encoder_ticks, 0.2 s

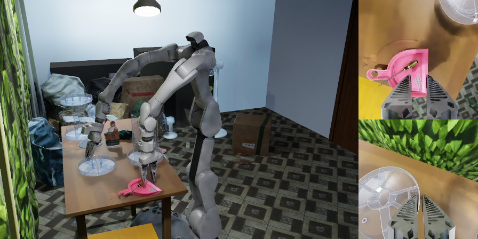R joints 10 -17 -134 -50 124 -25 -6, 545 -140 24, 39 14 -91, 34 -94 0, 17. L joints -33 49 149 -102 -57 35 -21, 294 319 49, 0 0 -100, -96 -27 0, 51. Base. Camera 770 1783 957, -39 -86 -34, -91 41 0
2164,1859,528,1484,3456,1767,1978,17,1667,2602,3747,893,1402,2449,1812,51,0,0,2048

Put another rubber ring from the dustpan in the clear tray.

2164,1859,528,1484,3456,1767,1978,18,1667,2602,3748,896,1406,2445,1812,17,0,0,2048
